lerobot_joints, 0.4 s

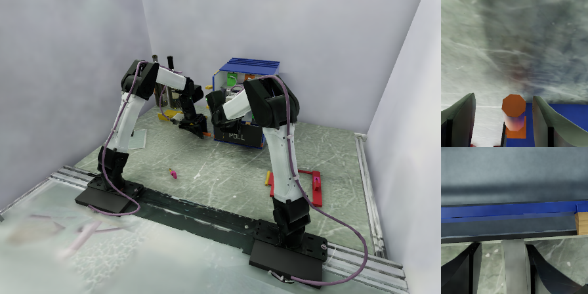R joints 49 115 75 -2 46 27, 405 -14 98, 88 -9 -47, -6 -99 9, 28. L joints -12 130 99 -59 12 -101, 420 153 27, -3 -22 -97, 100 0 -3, 40. Camera -447 -266 627, 77 29 -58, 35 -94 0
{"right_j1.pos": 48.6, "right_j2.pos": 115.1, "right_j3.pos": 75.0, "right_j4.pos": -2.3, "right_j5.pos": 45.8, "right_j6.pos": 27.2, "right_grip.pos": 33, "left_j1.pos": -12.1, "left_j2.pos": 130.2, "left_j3.pos": 99.3, "left_j4.pos": -58.6, "left_j5.pos": 12.3, "left_j6.pos": -101.4, "left_grip.pos": 46}

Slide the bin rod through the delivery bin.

{"right_j1.pos": 48.6, "right_j2.pos": 115.1, "right_j3.pos": 75.0, "right_j4.pos": -2.3, "right_j5.pos": 45.8, "right_j6.pos": 27.2, "right_grip.pos": 31, "left_j1.pos": -11.5, "left_j2.pos": 129.9, "left_j3.pos": 98.9, "left_j4.pos": -57.7, "left_j5.pos": 13.6, "left_j6.pos": -101.4, "left_grip.pos": 46}
